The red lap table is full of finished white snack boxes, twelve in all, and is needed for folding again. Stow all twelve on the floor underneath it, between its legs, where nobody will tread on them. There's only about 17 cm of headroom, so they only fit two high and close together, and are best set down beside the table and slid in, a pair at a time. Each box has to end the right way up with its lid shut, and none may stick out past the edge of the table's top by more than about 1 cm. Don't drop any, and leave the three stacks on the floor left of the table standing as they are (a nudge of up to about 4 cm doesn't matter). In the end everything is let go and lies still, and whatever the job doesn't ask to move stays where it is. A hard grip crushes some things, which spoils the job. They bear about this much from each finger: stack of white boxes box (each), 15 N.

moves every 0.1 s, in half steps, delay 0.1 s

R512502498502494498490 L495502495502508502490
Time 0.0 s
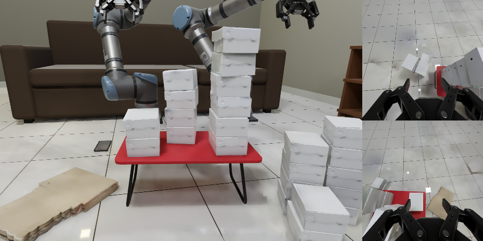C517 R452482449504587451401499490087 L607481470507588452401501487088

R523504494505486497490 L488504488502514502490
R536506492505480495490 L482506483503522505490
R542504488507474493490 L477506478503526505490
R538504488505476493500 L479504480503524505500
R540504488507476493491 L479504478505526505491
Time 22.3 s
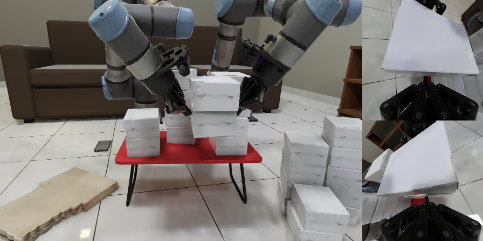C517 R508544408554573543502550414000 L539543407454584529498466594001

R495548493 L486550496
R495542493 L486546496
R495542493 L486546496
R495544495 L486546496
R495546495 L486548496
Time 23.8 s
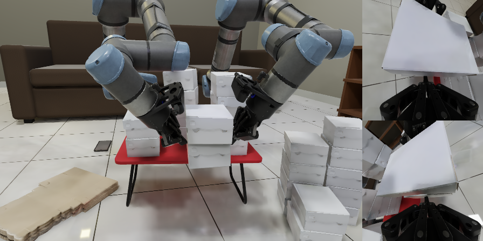C517 R505564405554573543502550414000 L536564405454584529498466594001

R495548495 L486552498
R495548493 L486552498
R497542495 L486546498
R497542495 L486546498
R497544495 L486546498
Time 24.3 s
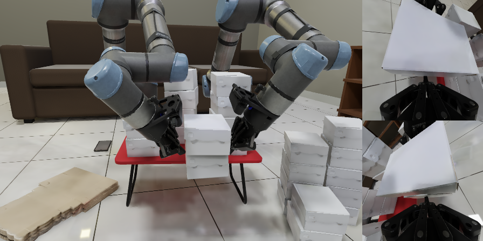C517 R504572404554573543502550414000 L535571404454584529498466594001

R497544495 L486548498
R495546493 L486550498502498500500
R495548493 L486550498
R495548493 L486552498
R495548495500498500500 L486552498
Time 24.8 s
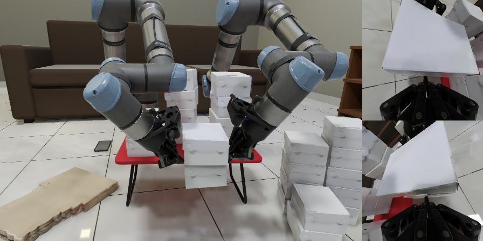C517 R503578404554573543502550414000 L534578404454584529497466594001

R497542495 L488546498
R497542495 L488546498
R497542495 L488546498
R497544493 L486548498
R497546493 L486550498
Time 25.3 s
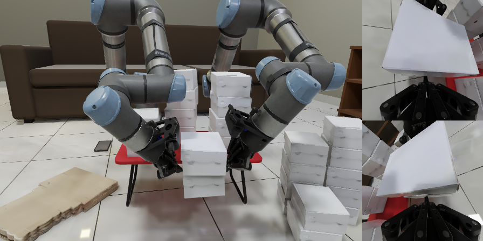C517 R502585403553573544502551414000 L534585403455584529497465594001

R495546493 L486552498
R495548493 L486552498
R495548493 L486552498
R497542493 L486546498
R497542493 L486546498
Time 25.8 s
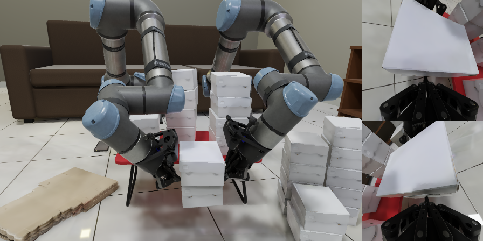C517 R501593403553573544502551414000 L533592403455584529497466594001

R497542493 L486546498500498502500
R497544493 L486548498
R497544493 L486550498
R497546493 L486550498
R497546493498498498500 L486550498
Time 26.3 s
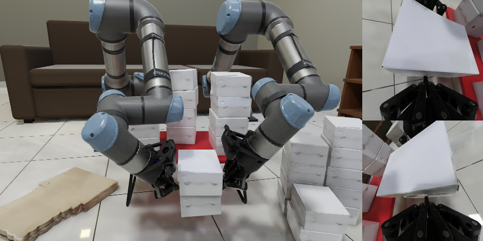C517 R500600402553573544502551414000 L532599402454584529496466594001

R495546491 L486552498
R497542493 L486546498
R497542493 L486546498
R497542493 L486546498
R497544491 L486548496
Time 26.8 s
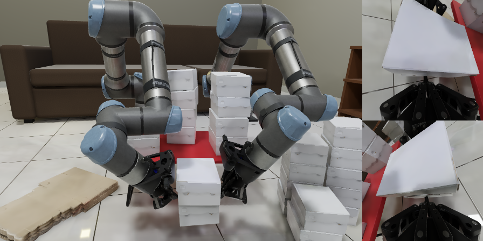C517 R499607401553573544503550414000 L531606402454584529496466594001

R497544491 L486548496
R497546491 L486550496
R495546491 L486550496
R495546493 L486550496
R497542493 L486546498
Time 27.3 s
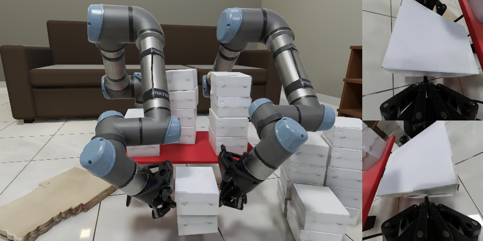C517 R498614400553573544503550414000 L530613401454584529496466594001

R497542493 L486546498
R497542493500498500500 L488546498
R497540495 L488546498
R497540495 L488544500500498502500
R499538496 L488542500
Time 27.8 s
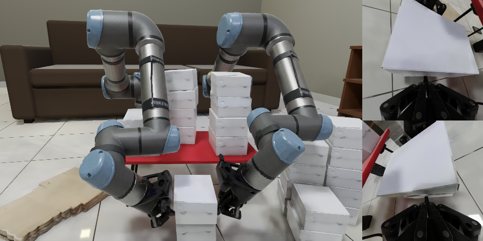C517 R498620400552573544503550414000 L529620400454584529496466594001

R499534496 L488538500
R499532496 L488534500
R498528498 L490530500
R500524500 L489528504
R500520502 L491524505
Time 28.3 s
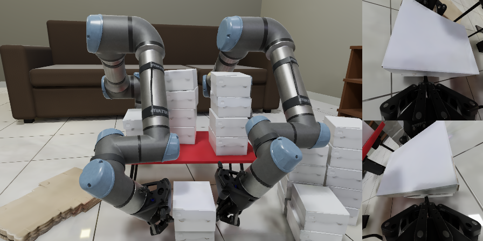C517 R497626400552573545504550414000 L528625400454584528495466594001

R501518504 L491522507
R501516504 L491520509
R501516506 L493518509
R501514506 L493518509
R501510504 L493514509
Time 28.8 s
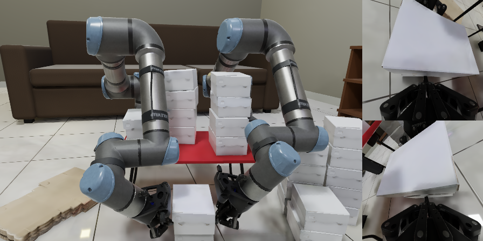C517 R497629400552573545504550414000 L528628401454584528495466594001

R501508506 L493512509
R503506507 L492510511
R503506509 L492510511
R503504509 L492508511
R503504507 L492508511
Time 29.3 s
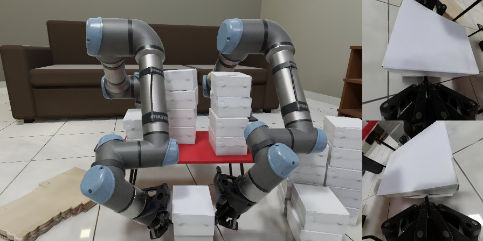C517 R497630401552573545504550414000 L528630402454584528495466594001

R503504507 L492508511
R503502507 L493506509
R503502507 L494506509
R503502507 L494506509
R503502507 L494506509
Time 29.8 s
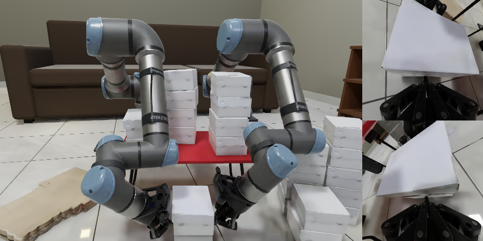C517 R496631402552573545504550414000 L528630403454584528495466594001

R505502507 L494504509
R505500507 L494504509
R505500507 L494502509
R505498505 L495502507
R506496503 L495500505
